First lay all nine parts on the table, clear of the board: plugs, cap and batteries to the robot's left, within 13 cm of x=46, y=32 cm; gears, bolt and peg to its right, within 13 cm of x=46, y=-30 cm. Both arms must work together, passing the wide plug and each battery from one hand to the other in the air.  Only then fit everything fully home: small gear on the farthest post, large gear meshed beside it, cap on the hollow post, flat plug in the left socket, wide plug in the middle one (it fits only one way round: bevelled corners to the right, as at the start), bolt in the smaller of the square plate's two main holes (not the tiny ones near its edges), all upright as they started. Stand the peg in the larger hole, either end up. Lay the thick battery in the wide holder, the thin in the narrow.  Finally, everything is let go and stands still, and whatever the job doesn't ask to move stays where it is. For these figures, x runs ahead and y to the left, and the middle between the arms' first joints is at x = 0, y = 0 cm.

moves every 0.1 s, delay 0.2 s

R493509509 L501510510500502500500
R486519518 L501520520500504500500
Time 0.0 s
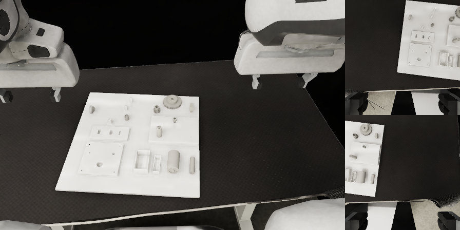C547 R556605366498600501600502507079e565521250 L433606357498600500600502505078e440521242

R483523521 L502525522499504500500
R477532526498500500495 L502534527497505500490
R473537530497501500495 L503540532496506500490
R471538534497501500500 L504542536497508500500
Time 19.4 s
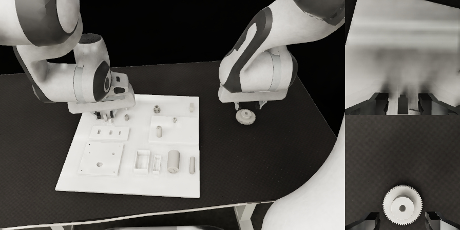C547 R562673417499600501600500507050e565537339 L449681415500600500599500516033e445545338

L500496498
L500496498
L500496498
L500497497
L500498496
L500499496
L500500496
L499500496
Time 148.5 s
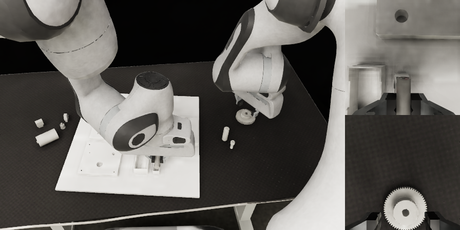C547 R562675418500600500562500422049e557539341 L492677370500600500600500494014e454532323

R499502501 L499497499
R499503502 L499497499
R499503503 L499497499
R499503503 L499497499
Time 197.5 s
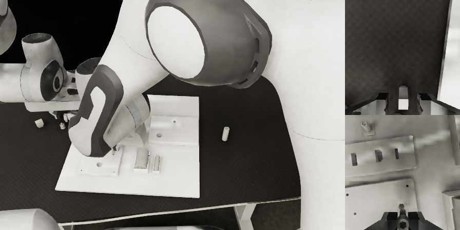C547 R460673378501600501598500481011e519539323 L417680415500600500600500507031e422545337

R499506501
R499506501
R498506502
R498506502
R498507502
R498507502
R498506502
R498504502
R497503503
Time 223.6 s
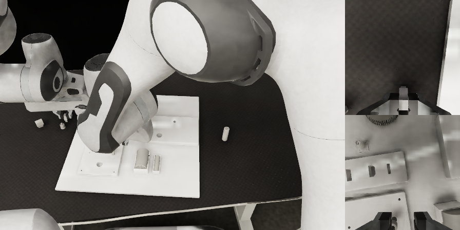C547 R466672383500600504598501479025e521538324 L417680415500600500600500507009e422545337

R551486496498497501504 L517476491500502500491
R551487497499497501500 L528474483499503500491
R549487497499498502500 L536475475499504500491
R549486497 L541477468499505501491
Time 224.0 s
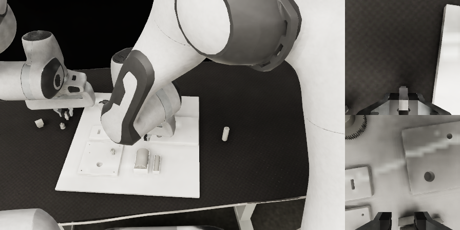C547 R481671386502600503598498479025e528534325 L419678416500600501600499506009e423544336

R549486497 L542478465499505501491
R548486497 L541479465500505502491
R548486497499498502506 L540480466500505502491
R549487497499498502506 L538481467501505502491
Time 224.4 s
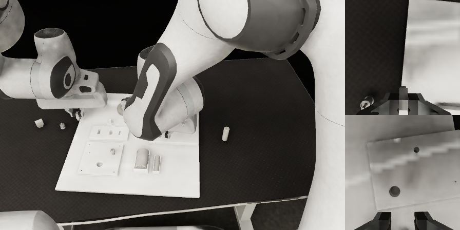C547 R496671388502600502598498480026e534532326 L430675411502600499600498501009e426539332

R548487498 L537482468502505502491
R548487498 L528490473502503502491
R548487498 L519498478502502502491
R547488498 L511504482
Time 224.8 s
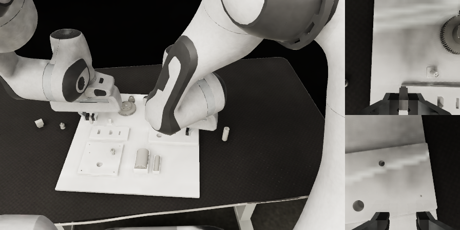C547 R512671391502600501598498480030e541531327 L443672404502600499600498495009e431535329

R547488498500499503505 L504506486
R545488498500499503505 L501506490
R540488497 L499506493
R532487496 L499507494502501502491
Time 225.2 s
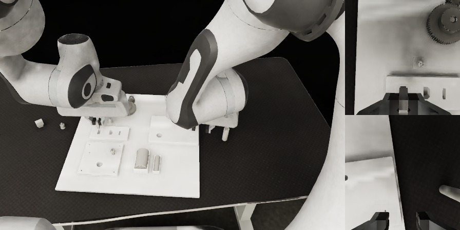C547 R525671393502600500598498480031e546530328 L446673401502600499600498495009e433534328

R524487494 L499506495501501502491
R518488493 L500505495501502502491
R515489492 L500504495501502503491
R512490492 L500502496502502503491
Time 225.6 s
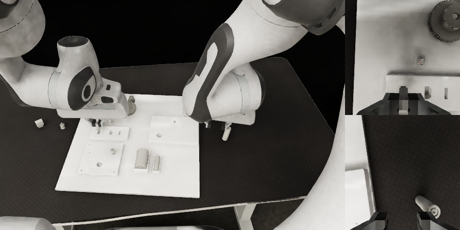C547 R535671396501600500598499480032e550529329 L446674400502600499600498495009e433535329

R511489493500499502500 L500502496502502503491
R510489493 L500502496502501502491
R510489493 L500502496
R510489493 L500501496
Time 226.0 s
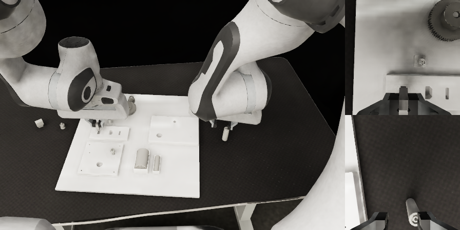C547 R539671396501600500598499480032e552529329 L446674400501600499600499494009e433535329

R508489492 L499500498
R505489492
R502489491
R500489491
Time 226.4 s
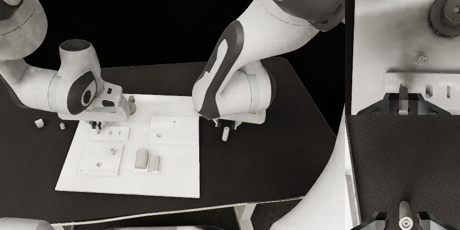C547 R542671397501600500598499480032e553529330 L446675399500600500600500494009e434535329

R500489491
R500489491
R499490491
R499491493
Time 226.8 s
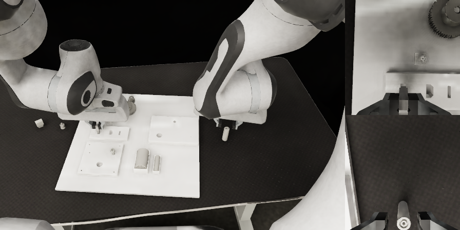C547 R543671396501600500598499481032e553529329 L446675399500600500600500494009e434535329

R498494495
R498498497
hold
R500503501
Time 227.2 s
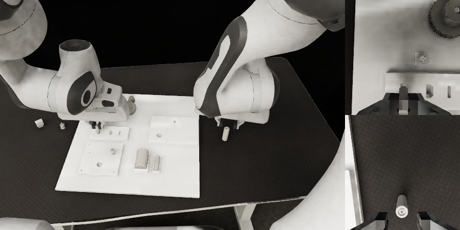C547 R542668394499600501598501481032e553527326 L446675399500600500600500494009e434535329

R501503502
R501503502
R501503502
R500503502
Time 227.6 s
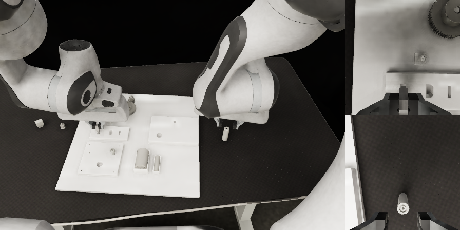C547 R542668394499600501598501481032e553527325 L446675399500600500600500494009e434535329

R500503502
R499503503
R500503503
R500502503
R500502503
R499501503
R499501503
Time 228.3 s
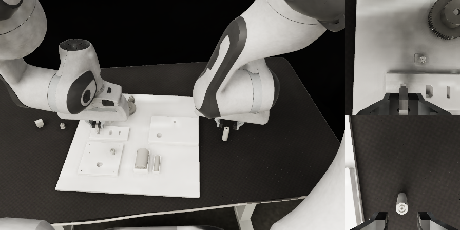C547 R542668394500600500598500481032e553527326 L446675399500600501600500494009e434535329

hold
hold
hold
hold
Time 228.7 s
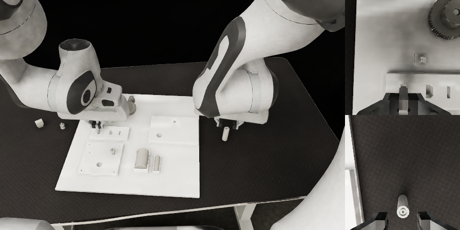C547 R542669394500600500598500481032e553527326 L446675399500600501600500494009e434535329

hold
L500503499
L500505498499500500491
L500506498
L500506499
L500506499
L500506500
L500507500
L500507500
L500507500
L500507500
L500507501
L500507501
L500506502
